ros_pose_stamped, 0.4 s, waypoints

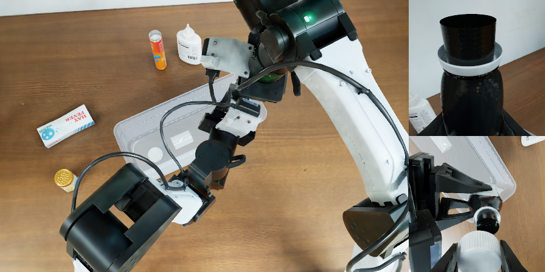R 367 -69 273, 24 14 -96, 95 -23 21, 31. L 396 -54 168, 93 -36 1, -34 -90 -25, 34. Camera 25 28 894, 37 -1 -93, -6 -100 -1
right_pose: {position: {x: 0.3669, y: -0.0694, z: 0.2733}, orientation: {x: 0.772, y: 0.619, z: 0.139, w: 0.023}}
right_gripper: {position: 0.0308}
left_pose: {position: {x: 0.3962, y: -0.0539, z: 0.1683}, orientation: {x: 0.670, y: -0.215, z: 0.710, w: 0.038}}
left_gripper: {position: 0.0335}

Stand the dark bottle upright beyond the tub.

right_pose: {position: {x: 0.3819, y: -0.0800, z: 0.1905}, orientation: {x: 0.714, y: 0.691, z: 0.106, w: -0.031}}
right_gripper: {position: 0.0172}
left_pose: {position: {x: 0.4634, y: 0.0435, z: 0.1918}, orientation: {x: 0.644, y: -0.343, z: 0.651, w: 0.210}}
left_gripper: {position: 0.0205}
